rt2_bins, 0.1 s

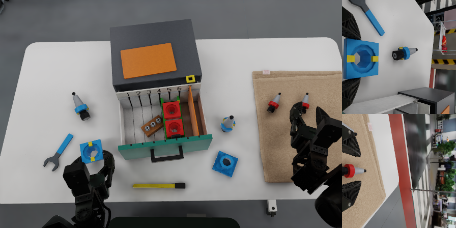R 519 -424 87, 88 -34 -34, -36 -93 0, 45. L 381 242 46, 81 22 -55, 26 -97 0, 64. Camera 174 -3 850, 39 1 -92, 0 -100 -1

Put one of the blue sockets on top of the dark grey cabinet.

0 128 128 128 128 128 128 131 131 129 139 128 130 125 193
